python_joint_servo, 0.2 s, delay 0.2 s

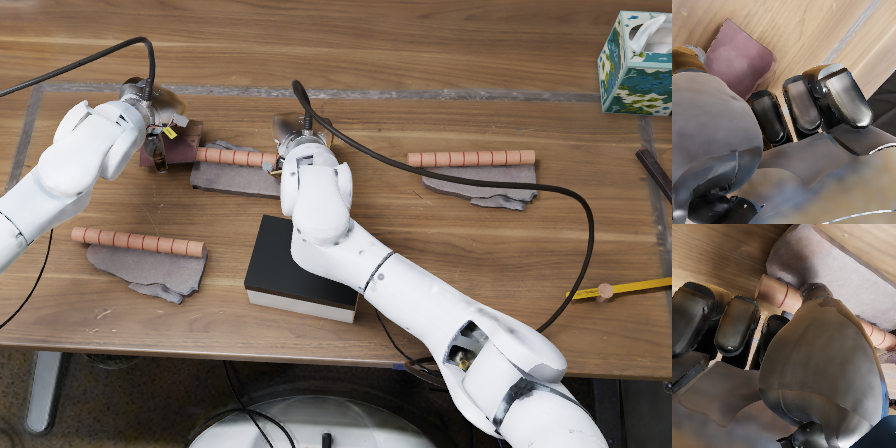R joints -16 -9 -61 -78 -42 -47 18, 636 68 34, 3 20 -98, -99 16 0, 19, tips -18 -152 238, -19 -179 240, -3 -143 149, 20 -139 146, 38 -145 136. L joints 12 48 61 -88 47 13 -34, 652 255 42, 1 20 -98, 100 -5 0, 73, tips -29 122 243, -30 209 243, -4 148 149, 15 150 144, 34 154 132. Camera -6 -53 1114, 44 2 -90, 5 -100 0
right.servo_j([-0.275, -0.166, -1.064, -1.368, -0.736, -0.813, 0.306])
right.gripper.move(0.019)
right.move_thumb(-0.018, -0.152, 0.238)
right.move_index(-0.019, -0.179, 0.240)
right.move_middle(-0.003, -0.143, 0.149)
right.move_ring(0.020, -0.139, 0.146)
right.move_little(0.038, -0.145, 0.136)
left.servo_j([0.218, 0.839, 1.059, -1.536, 0.812, 0.226, -0.588])
left.gripper.move(0.073)
left.move_thumb(-0.029, 0.122, 0.243)
left.move_index(-0.030, 0.209, 0.243)
left.move_middle(-0.004, 0.148, 0.149)
left.move_ring(0.015, 0.150, 0.144)
left.move_little(0.034, 0.154, 0.132)

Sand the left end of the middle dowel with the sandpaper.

right.gripper.move(0.009)
left.servo_j([0.213, 0.828, 1.071, -1.558, 0.807, 0.231, -0.600])
left.gripper.move(0.059)
left.move_index(-0.030, 0.208, 0.243)
left.move_middle(-0.004, 0.148, 0.150)
